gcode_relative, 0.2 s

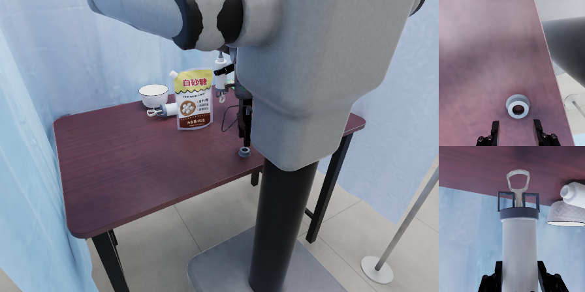R 449 -74 161, 86 24 -45, -31 95 -10, 43. L 162 17 55, -2 -4 -100, -95 31 0, 43. Camera -365 418 483, 71 -42 -57, -51 -86 1

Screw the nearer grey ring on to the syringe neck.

T1 G91 G1 X0.0 Y0.0 Z0.0 A0.0 B0.0 C0.0 S29.6
T2 G91 G1 X-2.9 Y-1.1 Z-5.5 A0.5 B-0.3 C1.0 S43.9
